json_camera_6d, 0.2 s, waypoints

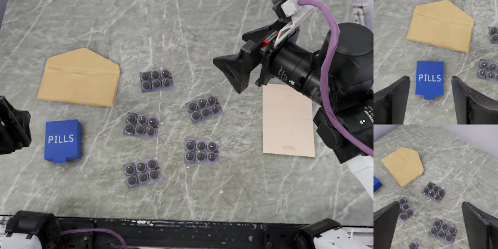R 84 -135 559, -72 -58 39, 70 -63 34, 75. L -324 -15 581, -8 -67 73, 99 -12 0, 48. Camera 833, 1 -33 -94
{"right": {"position": [0.084, -0.135, 0.559], "rotation": [-0.051, -0.519, -0.853, 0.697, -0.630, 0.342], "gripper": 0.075}, "left": {"position": [-0.324, -0.015, 0.581], "rotation": [-0.091, -0.729, -0.678, 0.993, -0.121, -0.004], "gripper": 0.048}}

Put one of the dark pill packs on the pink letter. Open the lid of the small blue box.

{"right": {"position": [0.058, -0.127, 0.577], "rotation": [-0.119, -0.476, -0.871, 0.626, -0.717, 0.307], "gripper": 0.074}, "left": {"position": [-0.324, 0.004, 0.608], "rotation": [-0.094, -0.772, -0.628, 0.992, -0.127, 0.008], "gripper": 0.048}}
